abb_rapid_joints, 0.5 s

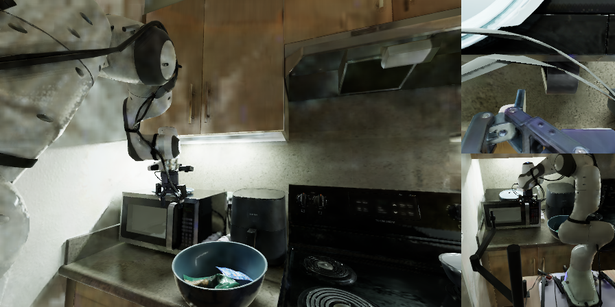R joints -7 21 32 -106 -18 132 -147, 625 235 241, 16 1 -99, 1 -100 -1, 88. Camera -44 -309 423, 92 37 7, 37 -93 2
MoveAbsJ [-7.4,20.8,31.5,-106.0,-17.9,132.2,-147.0], vmax, fine, tool0;
g_MoveTo 87.8;

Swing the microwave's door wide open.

MoveAbsJ [-6.6,23.5,31.6,-102.5,-19.1,129.6,-145.8], vmax, fine, tool0;
g_MoveTo 87.5;
